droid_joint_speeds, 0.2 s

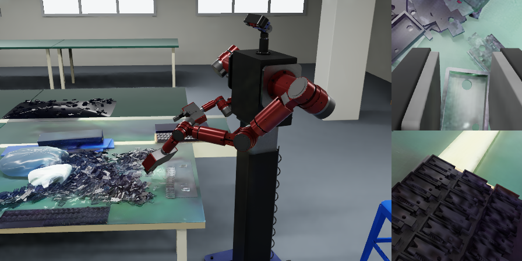R joints 51 -91 77 115 -49 -15 -154, 280 -428 94, 91 2 -41, 14 -95 28, 78. L joints -125 -115 127 -51 -14 54 16, 567 17 49, 35 -54 -76, -84 -55 0, 18. Camera 953 1674 855, -33 -88 -34, -94 35 0

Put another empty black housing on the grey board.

[0.00, 0.00, 0.00, 0.00, 0.00, 0.00, 0.00, 0.01, 0.01, 0.14, 0.18, -0.31, -0.10, 0.19, -0.16, 0.81]
